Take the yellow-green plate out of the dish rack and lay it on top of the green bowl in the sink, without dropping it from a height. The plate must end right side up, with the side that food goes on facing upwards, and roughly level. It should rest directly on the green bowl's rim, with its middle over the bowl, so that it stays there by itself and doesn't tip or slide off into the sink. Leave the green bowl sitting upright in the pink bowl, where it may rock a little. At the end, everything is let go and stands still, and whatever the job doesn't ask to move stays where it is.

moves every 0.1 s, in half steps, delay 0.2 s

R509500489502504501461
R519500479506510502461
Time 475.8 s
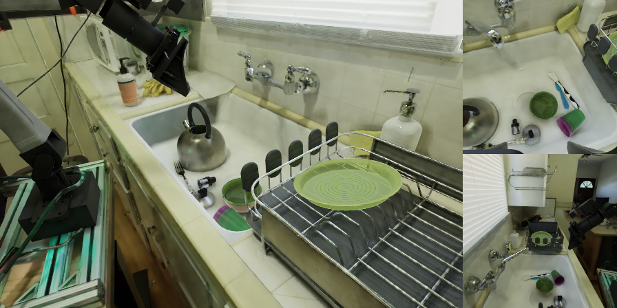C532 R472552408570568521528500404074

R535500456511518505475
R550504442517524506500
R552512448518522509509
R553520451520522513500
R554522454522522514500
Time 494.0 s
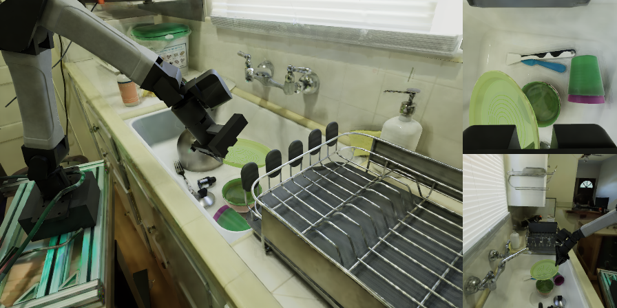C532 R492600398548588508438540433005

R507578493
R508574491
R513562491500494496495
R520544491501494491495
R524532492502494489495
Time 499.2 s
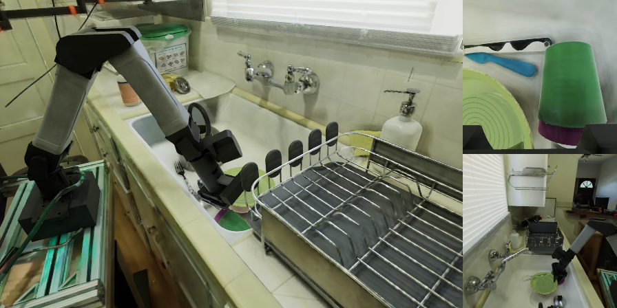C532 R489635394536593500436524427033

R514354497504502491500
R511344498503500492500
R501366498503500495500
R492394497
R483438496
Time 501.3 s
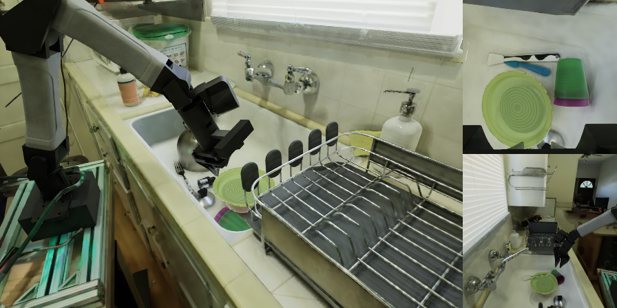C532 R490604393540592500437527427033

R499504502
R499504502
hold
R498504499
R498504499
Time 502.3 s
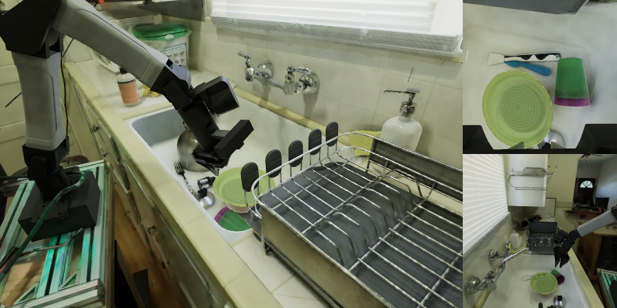C532 R490604393540592501437528427033

hold
hold
hold
hold
hold
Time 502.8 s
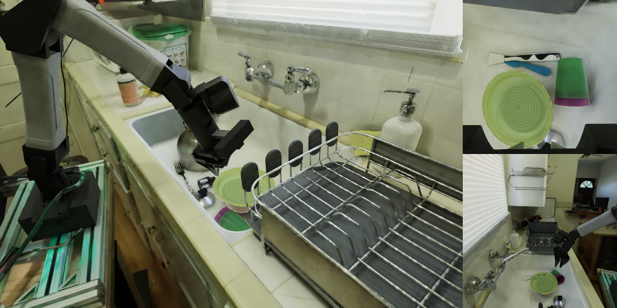C532 R490604393540592501437528427033

done
